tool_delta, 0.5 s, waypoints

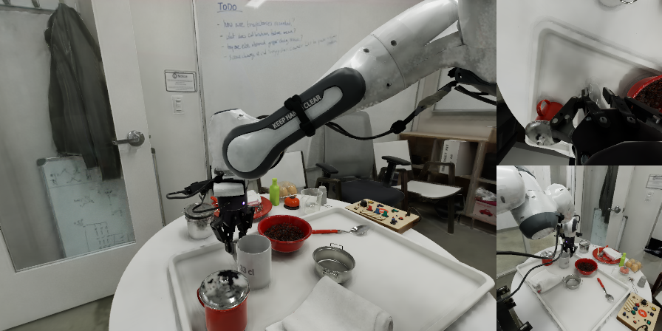R -41 348 507, 3 100 -3, 70 0 72, 36. Camera 415, -1 25 97, 100 3 0

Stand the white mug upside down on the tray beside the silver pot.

R502500501500501501497
